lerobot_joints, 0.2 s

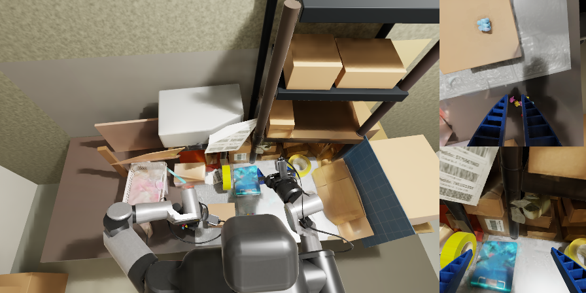R joints -6 -18 -2 -140 162 -80 97, 442 -202 289, 82 16 -55, 18 -98 -3, 102. L joints -63 57 -82 -117 -119 -72 -64, 276 157 91, 1 0 -100, -97 25 -1, 18. Camera 12 51 1300, 49 -3 -87, -7 -100 -1
{"right_j1.pos": -6.4, "right_j2.pos": -17.6, "right_j3.pos": -1.8, "right_j4.pos": -140.4, "right_j5.pos": 161.6, "right_j6.pos": -79.8, "right_j7.pos": 96.9, "right_grip.pos": 100, "left_j1.pos": -62.7, "left_j2.pos": 56.9, "left_j3.pos": -82.0, "left_j4.pos": -116.8, "left_j5.pos": -119.3, "left_j6.pos": -71.8, "left_j7.pos": -64.4, "left_grip.pos": 17}

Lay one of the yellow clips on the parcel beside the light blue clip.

{"right_j1.pos": -6.4, "right_j2.pos": -17.6, "right_j3.pos": -1.8, "right_j4.pos": -140.4, "right_j5.pos": 161.6, "right_j6.pos": -79.8, "right_j7.pos": 96.9, "right_grip.pos": 100, "left_j1.pos": -58.6, "left_j2.pos": 62.2, "left_j3.pos": -85.1, "left_j4.pos": -114.6, "left_j5.pos": -121.7, "left_j6.pos": -64.3, "left_j7.pos": -53.7, "left_grip.pos": 18}
